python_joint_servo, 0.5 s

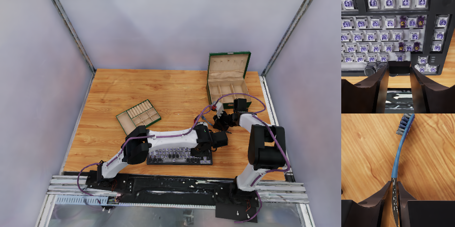R joints 2 101 55 -21 -40 -52, 348 -206 27, 27 66 -70, 90 -44 -6, 8. L joints -72 130 115 -69 -18 -76, 166 -121 63, 31 2 -95, 10 -100 1, 30. Camera -146 -47 954, 50 9 -86, 13 -99 -3
right.servo_j([0.029, 1.758, 0.958, -0.366, -0.705, -0.909])
right.gripper.move(0.008)
left.servo_j([-1.252, 2.271, 2.006, -1.210, -0.322, -1.329])
left.gripper.move(0.030)

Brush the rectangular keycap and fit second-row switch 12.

right.servo_j([0.029, 1.760, 0.962, -0.364, -0.700, -0.910])
right.gripper.move(0.000)
left.servo_j([-1.252, 2.352, 1.973, -1.193, -0.318, -1.332])
left.gripper.move(0.000)
